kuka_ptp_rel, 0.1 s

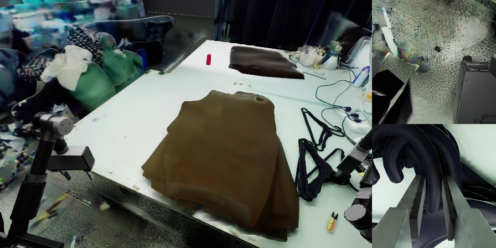R joints 139 -74 -48 -61 -23 106 95, 598 -684 50, 0 -1 -100, -61 79 -1, 12. L joints -111 -87 103 -111 -9 132 -18, 530 426 117, -1 3 -100, 3 -100 -3, 82. Torso joints 530. Base. Camera 140 1 742, 75 0 -66, 0 -100 0

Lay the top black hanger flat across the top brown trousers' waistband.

R: PTP_REL {A1 0.29, A2 0.00, A3 -0.17, A4 -0.43, A5 -0.12, A6 0.69, A7 -0.14}
R: GRIP(0.0)
